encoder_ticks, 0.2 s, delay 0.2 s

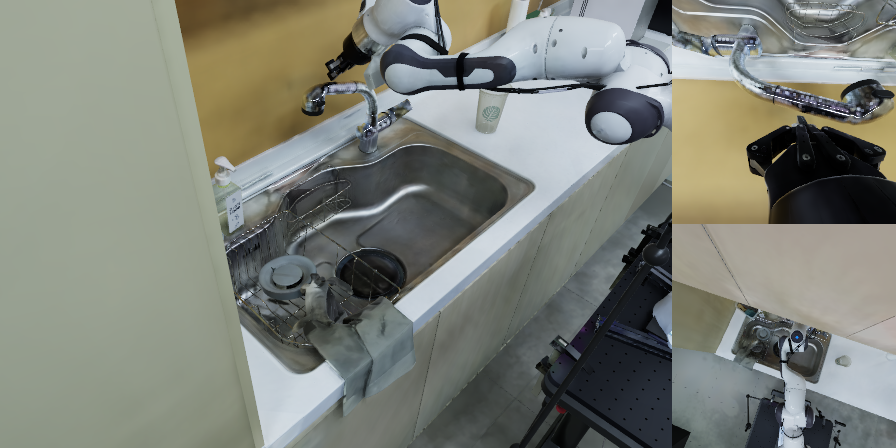R joints 21 47 -12 -55 -3 143 18, 899 204 548, 66 0 -75, 0 100 0, 0. Camera 46 1047 1169, 52 -52 -68, -71 -71 0
2288,2580,1910,1420,2011,3677,2250,0

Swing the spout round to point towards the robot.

2291,2586,1912,1430,2010,3667,2252,0
